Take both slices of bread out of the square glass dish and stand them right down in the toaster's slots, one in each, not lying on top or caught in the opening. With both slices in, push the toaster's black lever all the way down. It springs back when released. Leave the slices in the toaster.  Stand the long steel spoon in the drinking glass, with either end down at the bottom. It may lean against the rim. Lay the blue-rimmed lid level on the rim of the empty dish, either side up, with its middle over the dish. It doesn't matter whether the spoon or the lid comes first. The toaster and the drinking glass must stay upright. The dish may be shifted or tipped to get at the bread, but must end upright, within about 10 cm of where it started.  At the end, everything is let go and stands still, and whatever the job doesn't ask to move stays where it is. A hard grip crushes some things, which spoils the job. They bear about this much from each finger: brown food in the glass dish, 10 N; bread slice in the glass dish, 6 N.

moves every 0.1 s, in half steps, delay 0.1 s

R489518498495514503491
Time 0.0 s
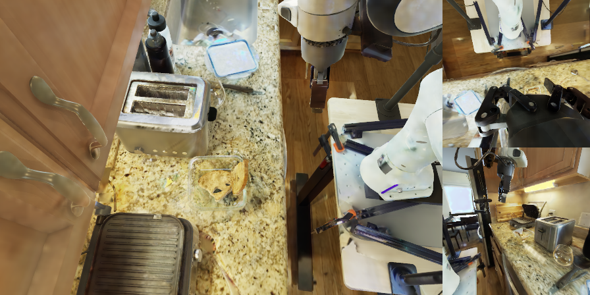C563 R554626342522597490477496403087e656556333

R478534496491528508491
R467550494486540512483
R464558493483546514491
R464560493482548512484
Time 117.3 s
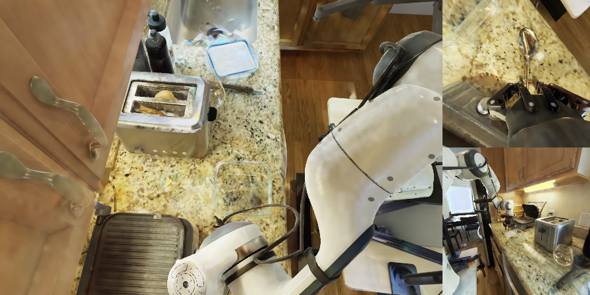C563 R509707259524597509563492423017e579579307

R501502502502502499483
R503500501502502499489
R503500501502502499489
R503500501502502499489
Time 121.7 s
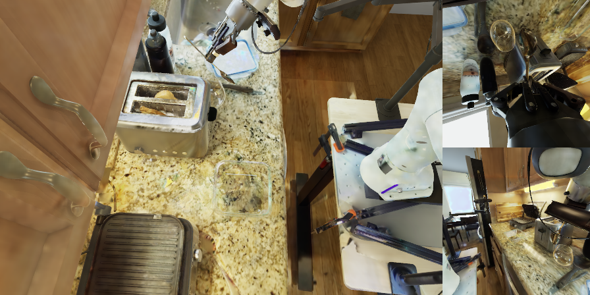C563 R488651397437570466520472406011e610557348

R429498549514514524490
R460496537511510516490
R482490527507506510490
R493482522505506511490
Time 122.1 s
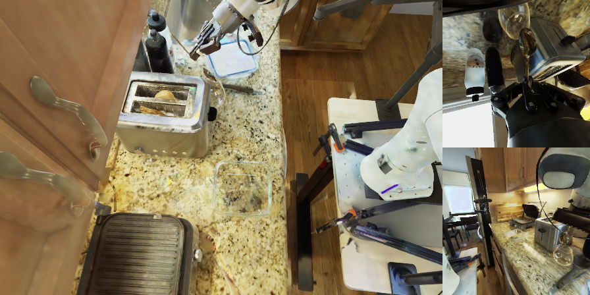C563 R479653400431567472518477404011e604559348

R498478518504504509490
R500480517504504509490
R502484513503504508490
R506488508502502506490
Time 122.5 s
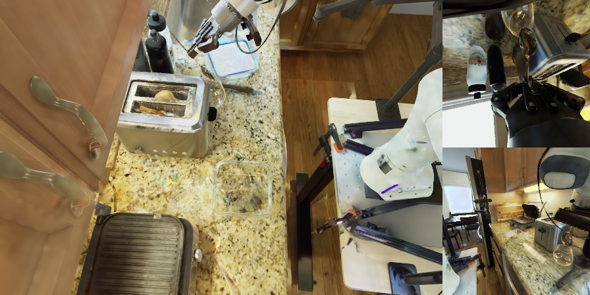C563 R478652402429566474517479404011e603559348

R508490504
R509492499
R507494495
R507496493
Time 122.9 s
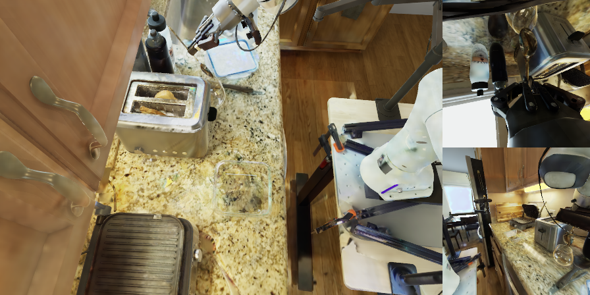C563 R478651404428565475517480403011e603559348

R507498493
R507502493
R505504494
R504502495
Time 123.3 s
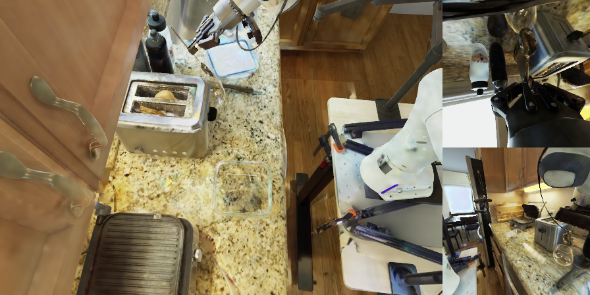C563 R479651403428564474517480403011e604558348

hold
hold
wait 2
R497518499501506504490
R497534502501514509490
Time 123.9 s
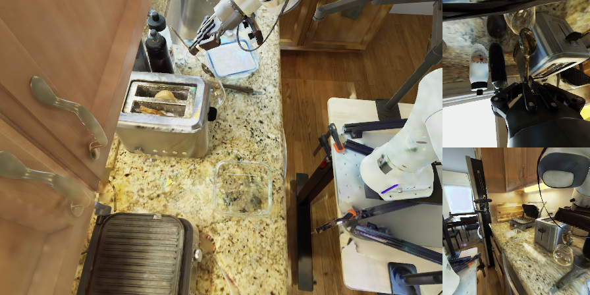C563 R479651403427564474517480403011e605558348

R499554503502518511490
R502570503503518508490
R503580505502512503490
R501588509502508499490
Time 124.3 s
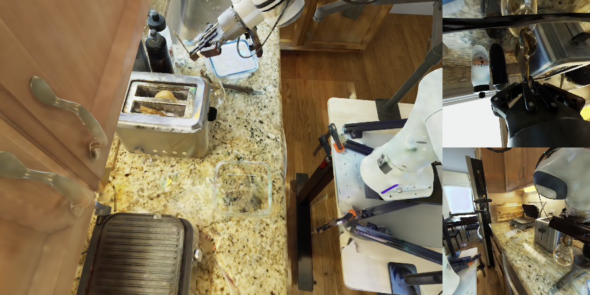C563 R480657401421558480510480402011e603559348

R497592514
R495596518
R492588517
R491580516501500494490
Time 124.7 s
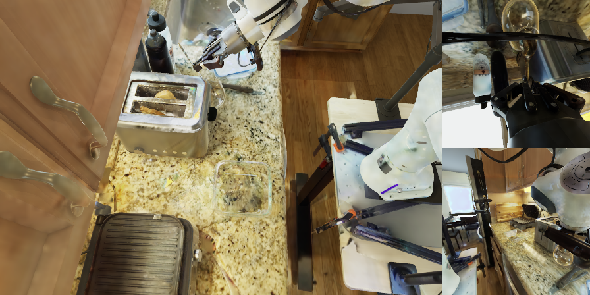C563 R481668401421559482508481402011e599561348

R491566516
R489554515
R488542518
R488534518
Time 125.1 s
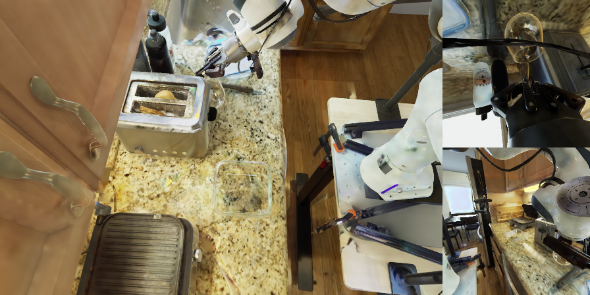C563 R482676401422560481508481402011e595563349

R487526516
R487520516
R486518515
R484516516
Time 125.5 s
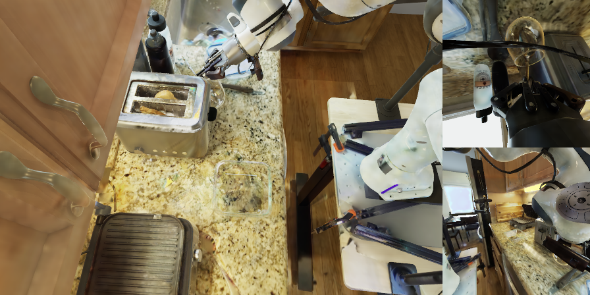C563 R482677401422560481508481402011e594563349

R486516515
R487516516
R487512514
R491508508
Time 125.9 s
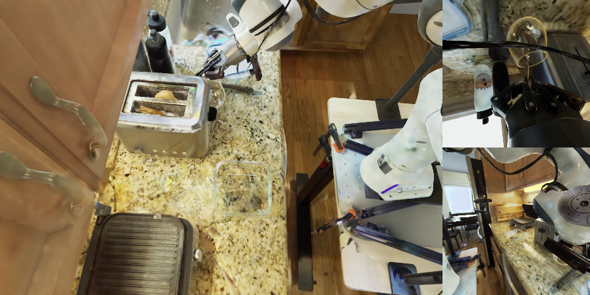C563 R481679403422560481508481402011e592564349

R493502505
hold
hold
R505500497
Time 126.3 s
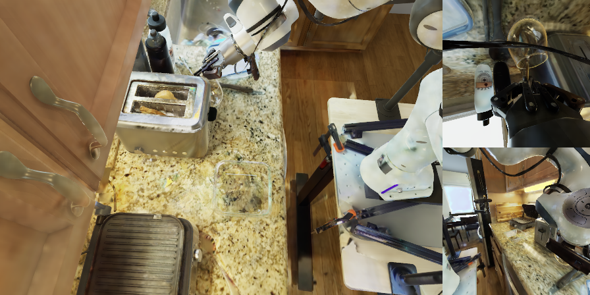C563 R480679403422560481509481402011e591565350

R505500497
R505500497
R505500497
R505500497
R505500497
R505500497
R505500497
R505500497
R505500497
R504500499
R504500499
R504500499
R504500499
R504500499501500497519
R503498498499500498519
R503498498499500498519
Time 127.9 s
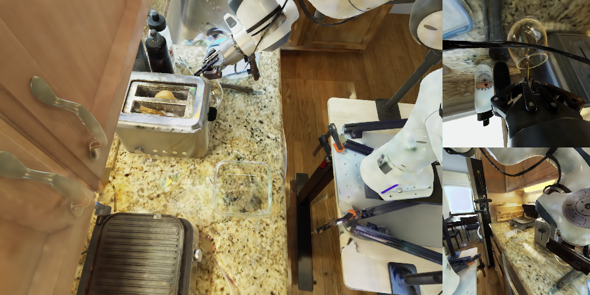C563 R481680403423561482508481402019e591565350

R501496497500500500511
R496490498
R494488499
R494490499
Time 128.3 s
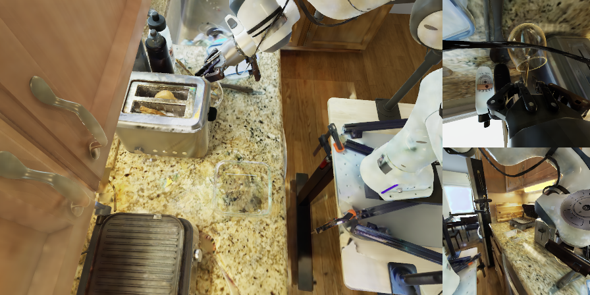C563 R481680403423561482508481402030e591565350

R496492498
R497496499
hold
hold
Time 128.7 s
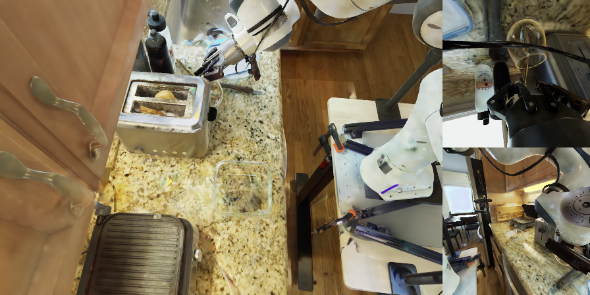C563 R481679403422560482508481402030e592565349

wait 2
R507486503504492495500
R515468504508486490500
R521448510513480486500
R520432515515476487500
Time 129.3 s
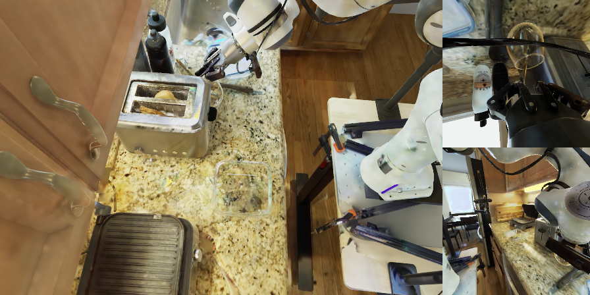C563 R483677403427565479513484402030e594563349

R518424529523466484500
R513426540529458478500
R508430548531450474500
R504436555531448471500
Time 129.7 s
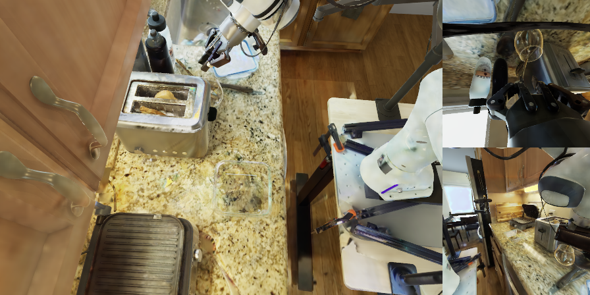C563 R487666407439576476531495405030e599561350

R502458567532446468500
R498478579533446467500
R494510597534444465500
R491536613534444462500
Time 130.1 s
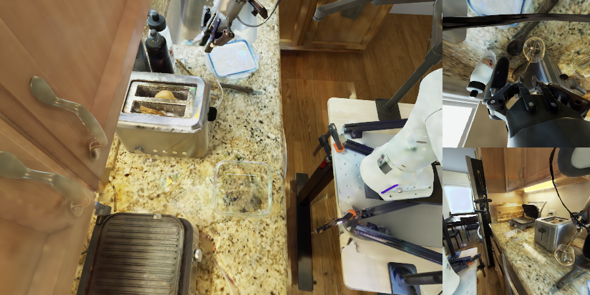C563 R489656416457587477555505417030e596563352

R487554623536442461500
R486564628536440461500
R487570626533442463500
R489574622529446465500
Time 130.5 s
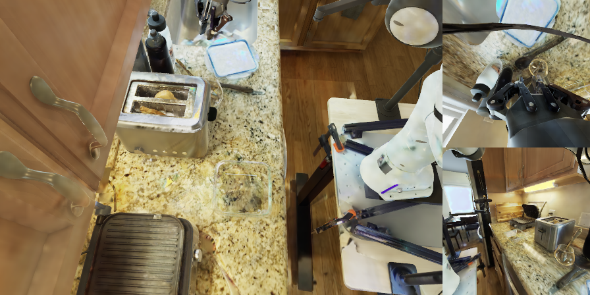C563 R489660432477596485576508435030e585571357

R493582617526454470500
R495588613521458474500
R498598606516464477500
R500606602512468479500
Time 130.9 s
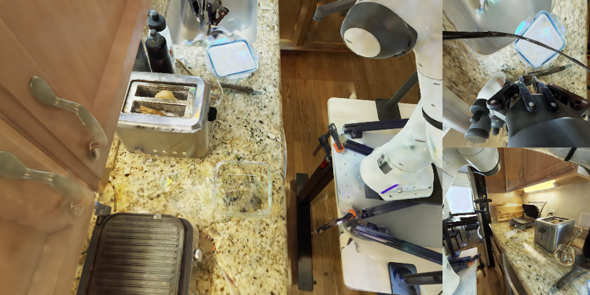C563 R488669447491599496587506451030e575583363

R500614599509472482500
R500618599508474483500
R498592572504480485500
R499564544502484489500
